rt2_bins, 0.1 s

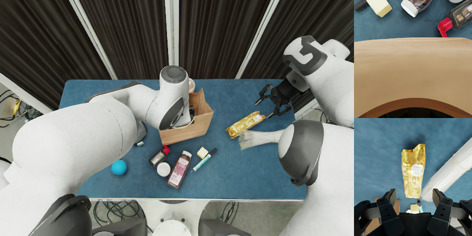R 553 -398 115, -31 49 -82, -85 -53 1, 62. L 495 -26 119, -1 -1 -100, -25 97 -1, 71. Camera 182 -44 885, 39 2 -92, 2 -100 -2

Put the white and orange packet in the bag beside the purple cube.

0 128 128 128 128 128 128 70 128 128 128 128 128 128 157
